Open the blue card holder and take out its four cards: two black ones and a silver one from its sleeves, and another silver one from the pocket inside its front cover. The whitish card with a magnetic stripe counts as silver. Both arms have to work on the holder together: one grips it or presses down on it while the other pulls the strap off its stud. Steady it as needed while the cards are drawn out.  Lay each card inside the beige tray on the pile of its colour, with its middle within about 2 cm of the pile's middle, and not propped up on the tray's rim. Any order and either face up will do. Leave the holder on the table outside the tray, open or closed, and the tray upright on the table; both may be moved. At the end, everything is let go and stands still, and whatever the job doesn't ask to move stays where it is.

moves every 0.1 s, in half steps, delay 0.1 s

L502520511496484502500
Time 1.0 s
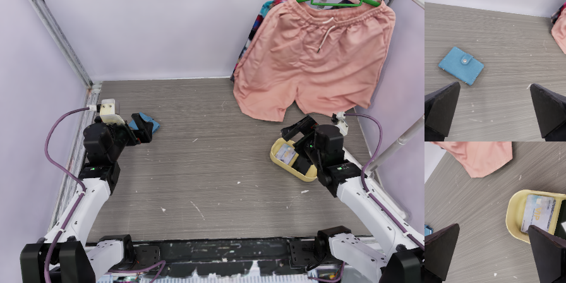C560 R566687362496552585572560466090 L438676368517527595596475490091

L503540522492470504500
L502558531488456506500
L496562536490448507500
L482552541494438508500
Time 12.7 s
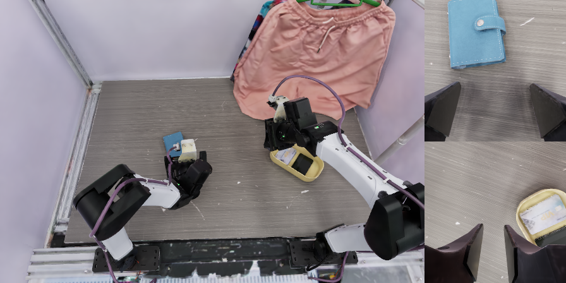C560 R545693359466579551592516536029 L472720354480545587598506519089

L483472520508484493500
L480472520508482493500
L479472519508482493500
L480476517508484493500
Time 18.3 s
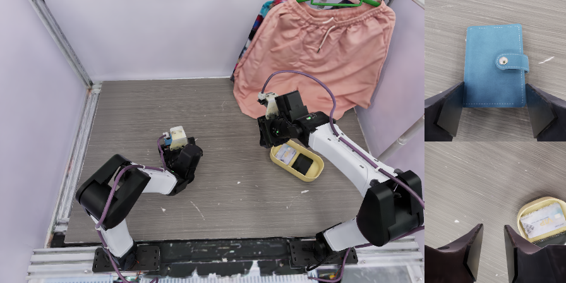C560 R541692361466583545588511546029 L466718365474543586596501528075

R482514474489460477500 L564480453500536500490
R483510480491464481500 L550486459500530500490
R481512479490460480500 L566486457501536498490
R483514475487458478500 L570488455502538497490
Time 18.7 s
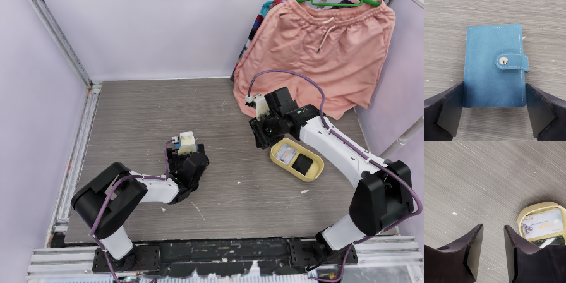C560 R538693359467587537581506559029 L474716359485543589599502516075

R478512476486454475500 L582496446502544497490
R472514474486450472500 L593496444502548494490
R486514472487460478500 L570488465504536491490
R493512472488464479500 L565490468504534491490
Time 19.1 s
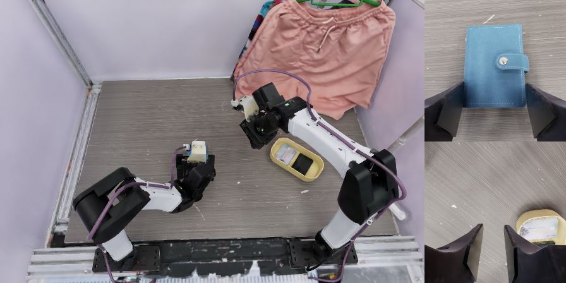C560 R533694359469591527569502573029 L484718352500545589600504498075

R499512474488468479500 L561496471506532492490
R494510478490468480500 L562500466506532492490
R495510479492472484500 L553502472505528494490
R493512475490468480500 L533508482504518495490
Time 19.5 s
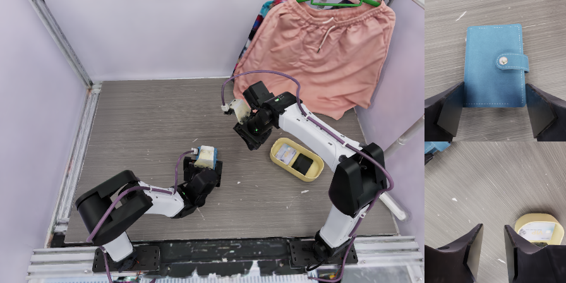C560 R530695358472594520559500581029 L492718348512544589599503486075

R491510476488462476500 L519514491504512495490
R484510478487456473500 L514516491502510494490
R486512475487458473500 L512516491501510496490
R497514470486462475500 L513510492502510494490
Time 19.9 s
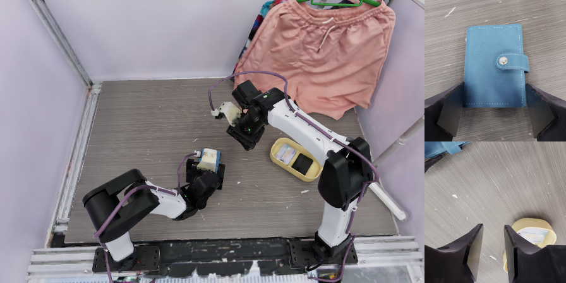C560 R526695357477596514546498589029 L493721347514544589599503483075

R502510474486466475500 L515504493504510495490
R502508477488466476500 L513504492504510495490
R499508477488466476500 L510502490502508497490
R505508474488470479500 L508502489502508497490
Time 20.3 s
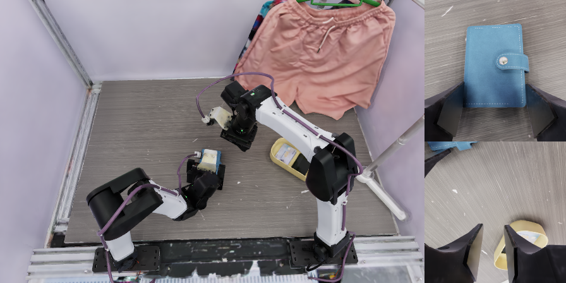C560 R523696357483598508533498594029 L494722348515543589598502483075

R509506474489478485500 L508502489500508497490
R515504476489486487500 L508502489500508497490
R514504481493490490500 L509502492500508497490
R512504484494492491500 L509502492501508498490
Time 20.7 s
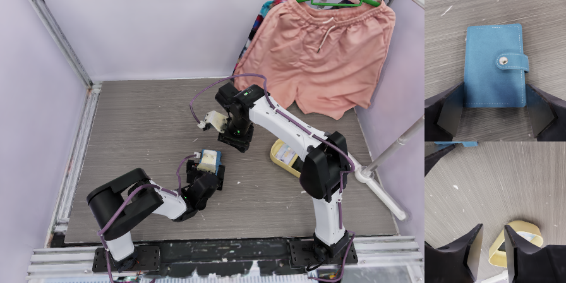C560 R523696356487599505526499597029 L494722347516543589598501482075

R512506484494492491500 L508500493500506500490
R509506484493494492500 L505500496
R507506488495496494500
R503504492
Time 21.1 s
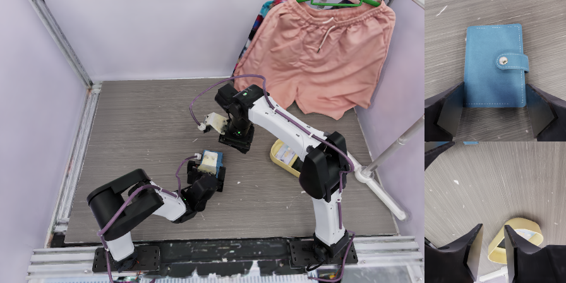C560 R524697354490599503523500597029 L495722346518542589598501479075

hold
hold
hold
hold
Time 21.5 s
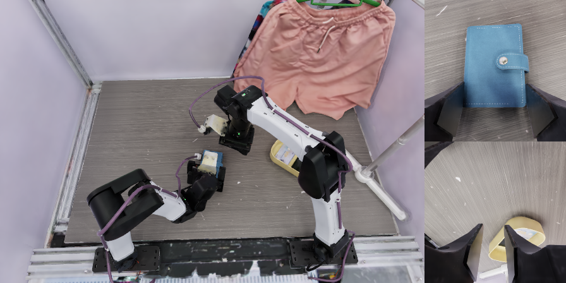C560 R524697354491600501522501598029 L495722346518542589598501479075

L499500502500500500516
L499500502500500500516
L499500502500500500514
hold
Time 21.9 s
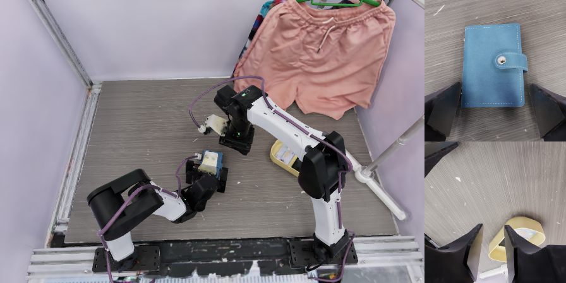C560 R524697354491600501522501598029 L495722346520543588598500478089

L496500502
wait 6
R474516498 L497484498
R452530497 L496472495
R438540497 L496462492
R451534496 L496462495
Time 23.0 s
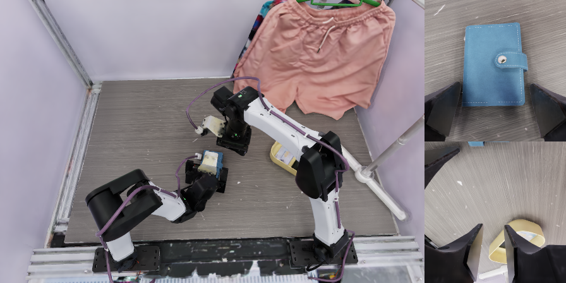C560 R521699353492600501521501598029 L495721346520543588598501478089

R460526500 L496470492503498500500
R468518504502506504500 L497482488504498501500
R468516504502506504500 L495484486506496499500
R470520500 L492484487507496500500
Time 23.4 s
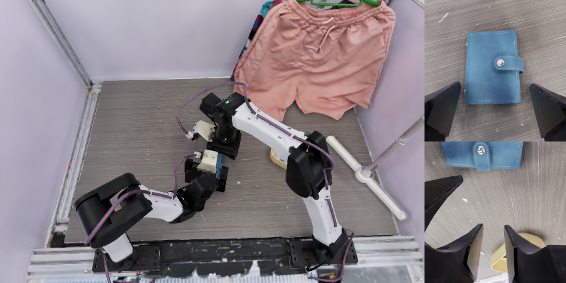C560 R514703353491600501520501598029 L495717345521542588597500477089

R473518500 L492480491508496499500
R477516501 L492478494508496496500
R479512502 L495476496509496494500
R482510501 L498474496509496494500
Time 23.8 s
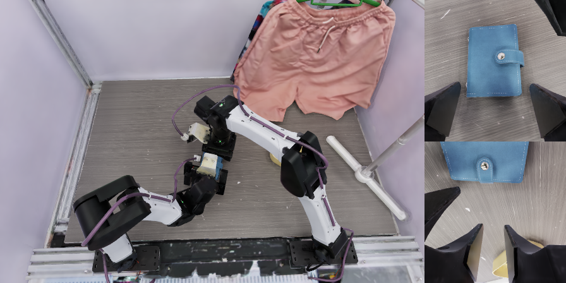C560 R510706352491600501520501598029 L494717343520541589597502477089

R482512501 L500474497509496494500
R486512499 L500476497509496494500
R490508500 L497480500508496496500
R494506501 L497482500508496496500
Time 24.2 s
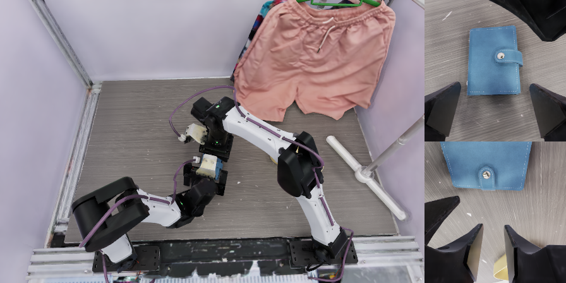C560 R508707352491600501521501598029 L494716342520539590597502478089

R496502502 L499482502505498496500
R498502503 L497484500505498496500
R498502503 L499486502
R499502502 L500490500
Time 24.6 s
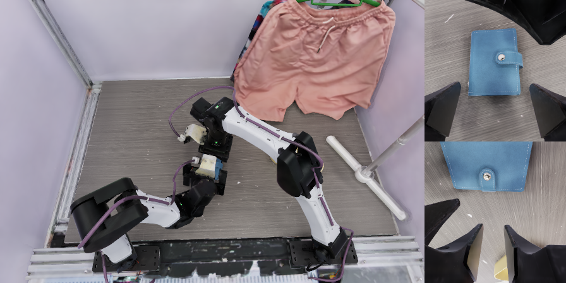C560 R508707352491600501521501598029 L494715342520537591598501478089

hold
hold
hold
hold
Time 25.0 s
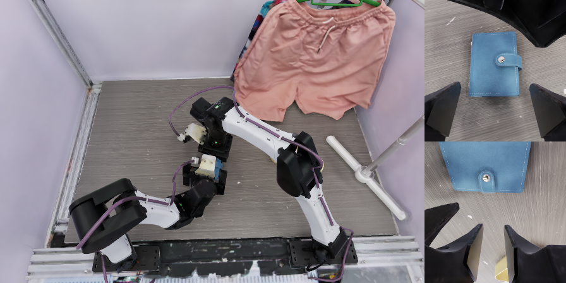C560 R507707352491600501522501598029 L494714342519536591598501479089

R491510498 L508502503500500500460
R484516498 L515504506500498500460
R475522497 L522506507500498500460
R470522498 L530508510500498500460
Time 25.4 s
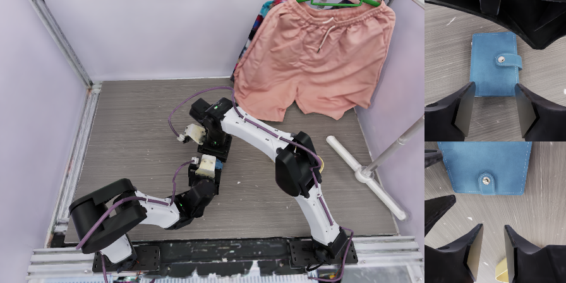C560 R507709352491600501522501597029 L494714342519536591598501479049

R467518498 L537510514498498499460
R468516499 L537510514498498499468
R473518500 L531514512498498499489
R477522501 L523520509
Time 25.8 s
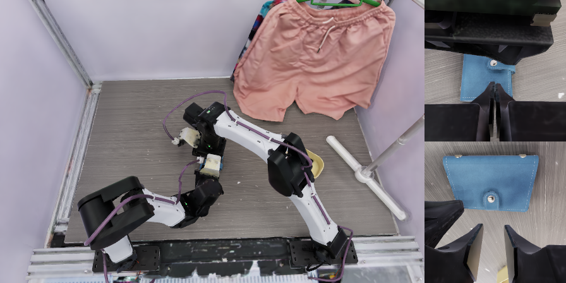C560 R502712352491600500522502598029 L498714343519536591598502479001

R482520501 L517524507
R486512502 L516516509
R490504503 L516512509499498494500
R493496502 L517512510500498493500
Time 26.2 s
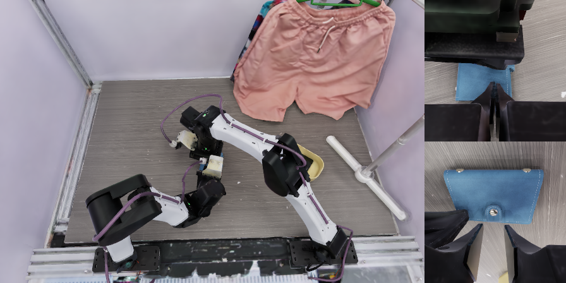C560 R500716351492600500522502597029 L498717343518537591598504479000

R495494504 L516514509500498493500
R496496502 L514518508
R497496500 L514520508
R497496500 L512520507
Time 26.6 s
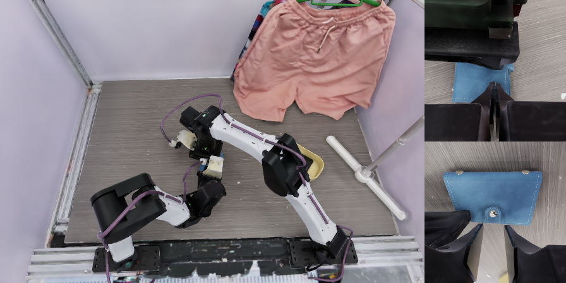C560 R499716352491600501522501597029 L499718344519536591598503479000

L511518505
L509520502
L507520500
L507520500
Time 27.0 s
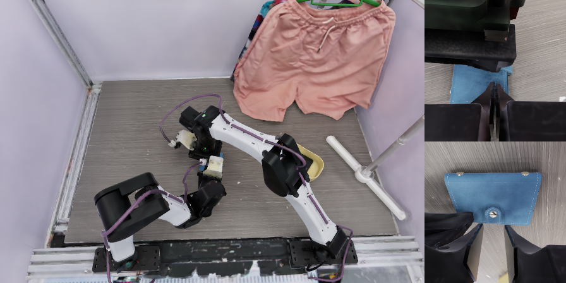C560 R499716352491600501522501598029 L500718344519534592598501480000

L507520500
L507518500
L506518499493502502500
L501518496494502505500
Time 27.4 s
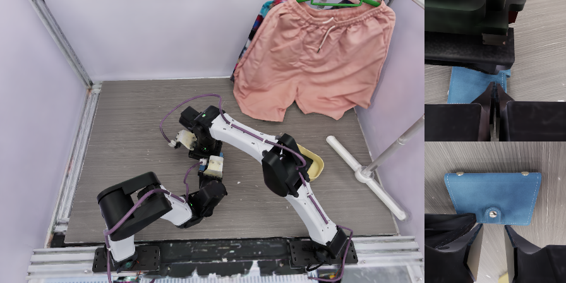C560 R499716352491600501522501598029 L501718345518533593598499482000

L499518494494502505500
L498518493494504505500
L498518493494504505500
L498518493494504505500
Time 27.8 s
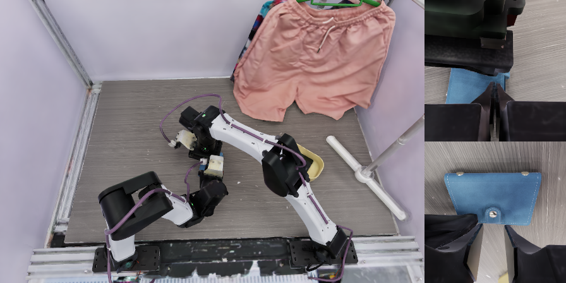C560 R499716352491600501522501598029 L501718345517533593598499482000

L498518493494504505500
L498516493494504505500
L498518493494504505500
R498510499 L499516492494504505500
R498520499 L499516492494504505500
R500528497 L499516492494504505500
R502528494 L498516493494504505500
R506530492 L498518493494504505500
R506530492 L498516493494504505500
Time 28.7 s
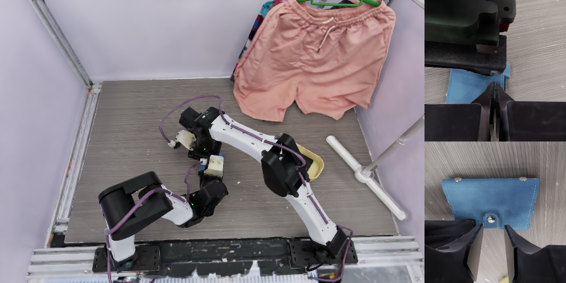C560 R498718352490599502522500598029 L501718345517533593598499482000

R506530492 L498516493494504505500
R507532490 L499516492494504505500
R506532492 L499518492494504505500
R509534492 L499516492494504505500
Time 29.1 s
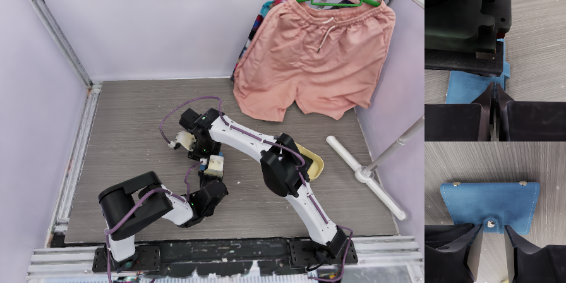C560 R498719353489599503522500598029 L501718345517533593598499482000

R510530490496502495500 L498516493495504506500
R510528490496502495500 L498516493495504506500
R510524490496502495500 L498516493495504506500
R510522490496500495500 L498516493495504506500
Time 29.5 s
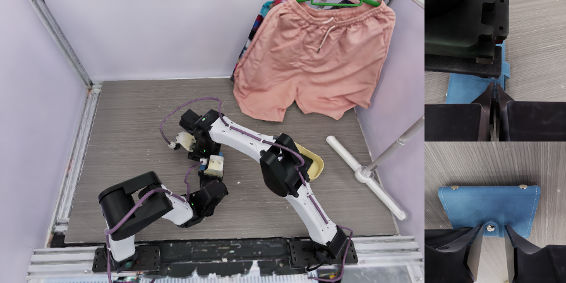C560 R497720353489599503522499597029 L501718345517533593598499482000

R511522488495500494500 L498518493495504506500
R510518490496500495500 L498518493495504506500
R506512495 L498516493494504505500
R506510495 L498516493494504505500
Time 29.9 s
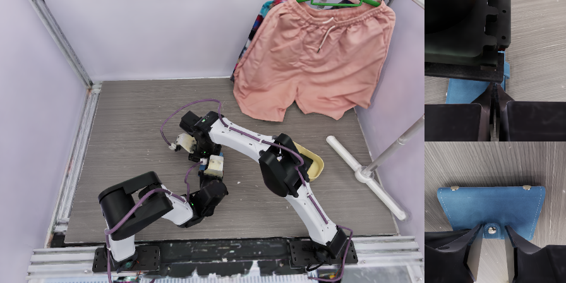C560 R498722352490599503523500597029 L501718345517533593598499482000

R506510495 L498518493495504506500
R506510495 L498516493495504506500
R505510496 L498516493494504505500
R505510496 L498516493495504506500
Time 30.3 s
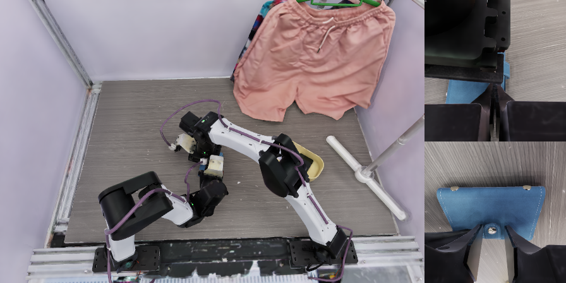C560 R498722352490599503522499597029 L501718345517533593598499482000

R505510496 L498516493495504506500
R505510496 L498518493495504506500
R505508496 L498516493494504505500
R505510496 L498516493494504505500
R505510496 L498516493495504506500
R505510496497500498472 L498516493495504506500
R505510496497500498472 L498516493495504506500
R505510496497500498482 L498516493494504505500
R507510498497500498482 L498516493494504505500
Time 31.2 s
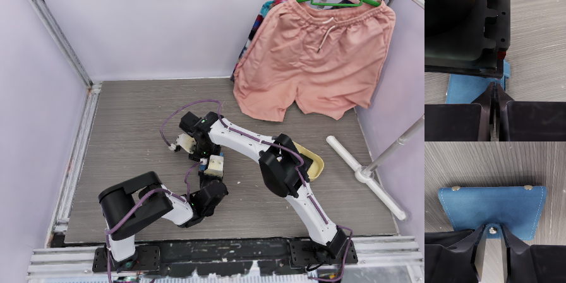C560 R498722352490599503522499597019 L501718345517533593598499482000

R507510498497500498482 L498516493494504505500
R507510498 L498516493495504506500
R507510498 L498516493494504505500
R507510498 L498518493494504505500
R507510498 L498516493494504505500
R507510498 L499516492494504505500
R507510498 L499516492494504505500
R507508498 L498516493494504505500
R507510498 L498518493495504506500
R507510498 L498516493495504506500
R507510498 L498516493495504506500
R507510498 L498516493495504506500
R507508498 L498516493495504506500
R507508498 L498516493495504506500
R504492498501500513490 L498516493495504506500
R501476498504500528490 L498516493495504506500
R502474497508500543490 L498518493495504506500
R500472497507500552490 L498516493495504506500
R502472497506500556490 L498516493495504506500
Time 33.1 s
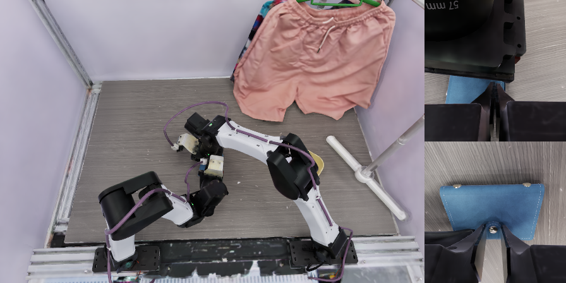C560 R498721352478597509522496597019 L501718345517533593598499483000

R504474495506498556490 L496516492494504505500
R506474495506498556490 L496516492495504506500
R506476495507498555490 L496518492495504506500
R509478494505498554490 L496518492495504506500
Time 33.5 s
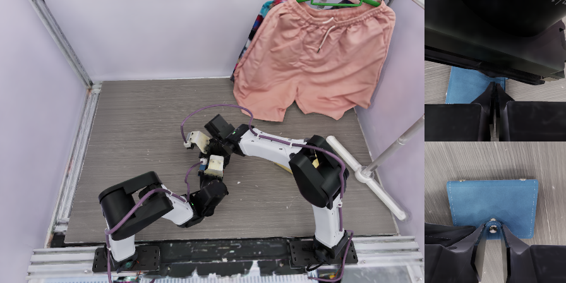C560 R499719352452586514523497597019 L501718345517533593598499483000

R510480493507496552490 L496516492494504505500
R508484493503498537490 L496516492495504506500
R505488494499498522490 L496516492495504506500
R504492495497498508490 L496518492495504506500
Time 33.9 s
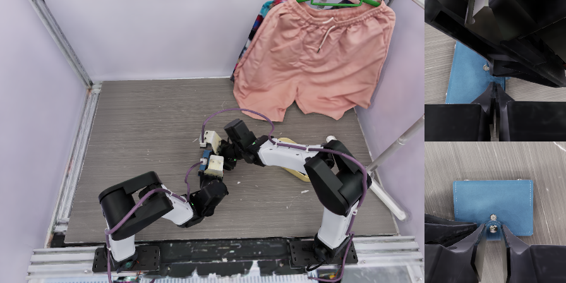C560 R500717351432571518523498597019 L501718345517533593598499483000

R505494494 L496518492494504505500
R505494494 L496518492495504506500
R505494494 L496518492495504506500
R503494492 L496516492495504506500
R505494494 L496516492495504506500
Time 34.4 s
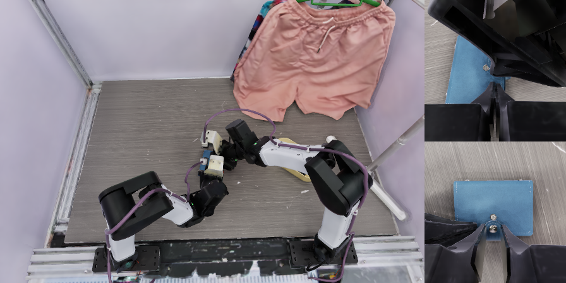C560 R500717351431570518523498597019 L501718345517533593598499483000

R503494492 L496516492495504506500
R503494492 L496518492494504505500
R501494496 L496516492494504505500
R501494496 L496516492495504506500
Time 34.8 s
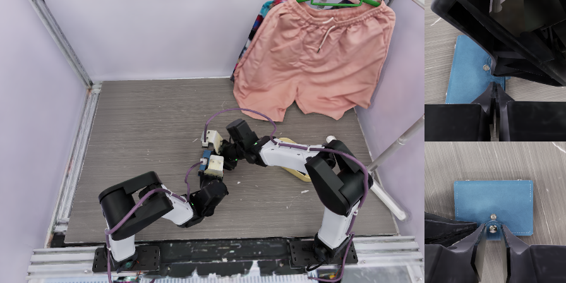C560 R500717351431570517523499597019 L501718345517533593598499483000

R501494496 L496516492495504506500
R501494496 L496518492495504506500
R501494496 L496516492494504505500
R501494496 L496516492495504506500
R501494496 L496516492495504506500
R501496496 L496516492495504506500
R500496497 L495518494494504508500
R498496499 L493518492494504508500
R498496499 L493516492494504508500
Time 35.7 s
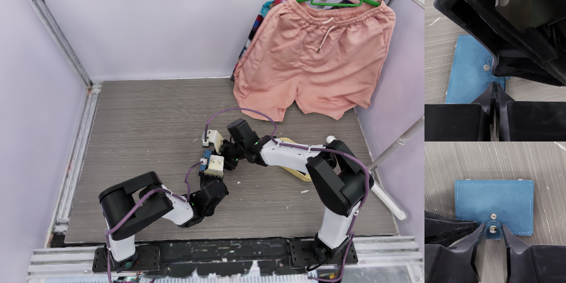C560 R501717351431570517523500597019 L501718345517533593598498482000

R498496499 L493516492494504508500
R499496502 L493516492494504508500
L493516492494504508500
R499496502 L494516491494504508500
R497496500 L494516491494504508500
R497496500 L494516491494504508500
R497496500 L493516492494504508500
R500494500505500516490 L493494490494504508500
R504494501508500530490 L491476488494504508500
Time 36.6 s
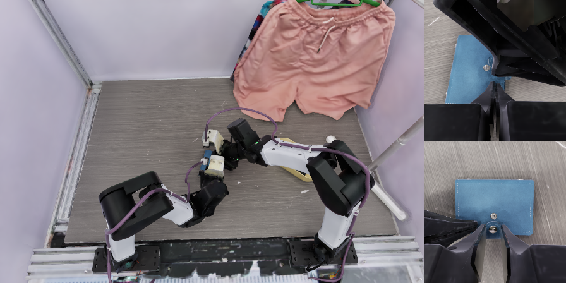C560 R501717351431571517523500597019 L502718345518533593598498482000

R503492500508500530490 L491472488494504508500
R496492502510498540490 L484472481492500507525
R493494510514500545490 L485470477492498504525
R495496511517500552490 L487468473492496501521
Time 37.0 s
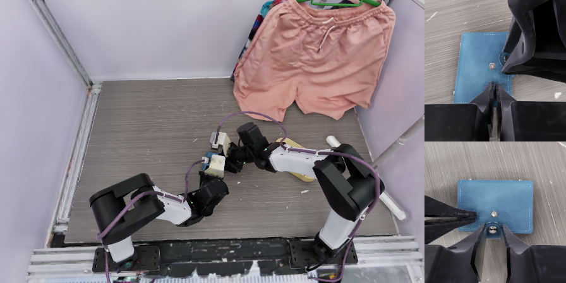C560 R504716349423561517523502597019 L500718343518540590598502479012

R495496511516500549490 L496468472492498497500
R492496511515500543490 L499468477495498496500
R491500513510500530490 L501466488499498494500
R488500513512500528490 L502466491500498493500
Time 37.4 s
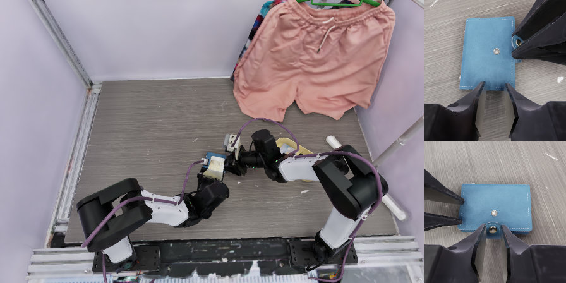C560 R505715348412543520523502597019 L498718338517547587598504479024

R491502516512502528490 L500464490500498493500
R492502514514502532490 L501462488500498493500
R494502515514502532490 L505456489502496491500
R494502515512504524490 L511452498505496486500
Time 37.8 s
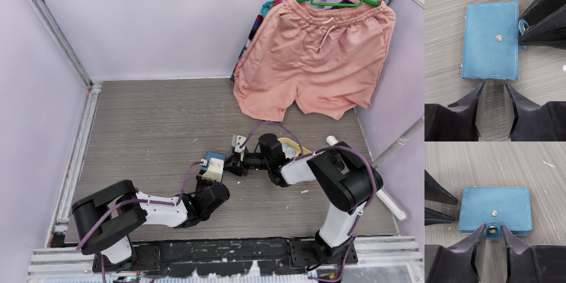C560 R506714348407531520522503597019 L496720335515552584597506478024

R491502516511504515490 L515450506508496486500
R494502515508504509490 L516450512511496485500
R494504515508504506490 L519448514512496484500
R494504515509504504490 L521446515513496482500
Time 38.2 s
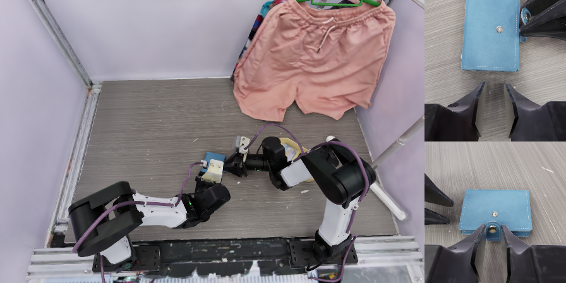C560 R506714348405525520522504597019 L495720333514555582597507479024

R494504515509504504490 L523446517514498481500
R495504514509504504490 L520450517515498483500
R497502515508506503490 L515462513511498488500
R498502513507506500490 L507480510509498494500
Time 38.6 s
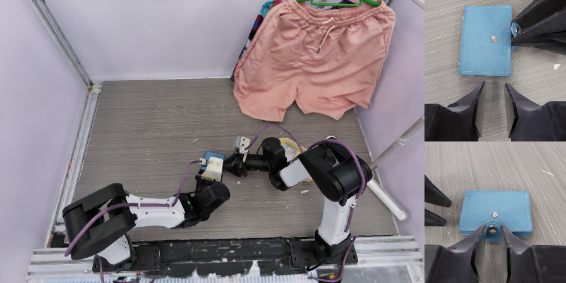C560 R505714348405522520521503598020 L498715334517552584598502479024

R501502513506506499490 L500492507
R502502511506506499490 L496498505
R500502510506504499490 L494502501
R500502510506504499490 L493506500
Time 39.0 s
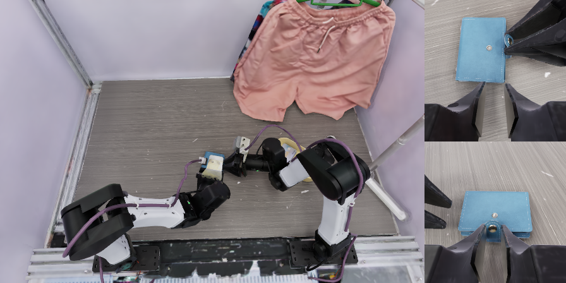C560 R505714348404522520521503598019 L499713336518548586598499480024

R501502508504504498490 L492508497
R501502508504504498490 L494508498
R502502507 L495508496
R502502507 L495508496
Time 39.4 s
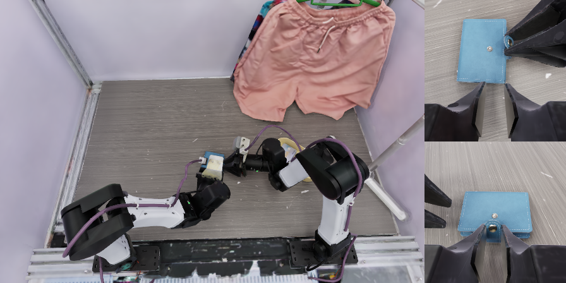C560 R504714349404521520521502598019 L499713336517548586598500480024

R502500507 L495508496
R502500507 L495508496
R504502505 L495508496
R504502505 L495508496
R504500505 L495508496
R504500505 L495508496
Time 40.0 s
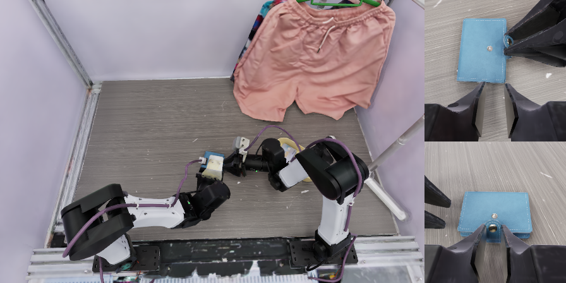C560 R504714349404521521522502598020 L499713336517548586598500480024

R504502505 L497506498
R504502505 L498504499
R504502505
R502502504
hold
R500500503501502498516
R502500504501502498516
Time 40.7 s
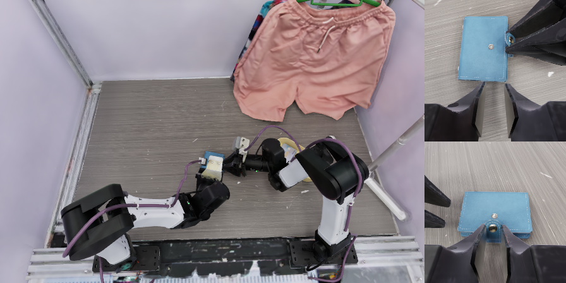C560 R504714349405521521522502598020 L498713335517548586598501480024

R502500504501502498515
R495490494499494504500
R489482487500490507500
R489482487501490508500
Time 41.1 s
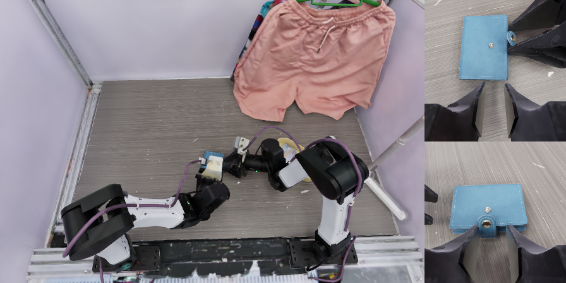C560 R506717351407526526527500596034 L498713335517548586598501480024

R491482488501490508500
R491482488501492508500
R492484491500494507500
R495488494499496504500
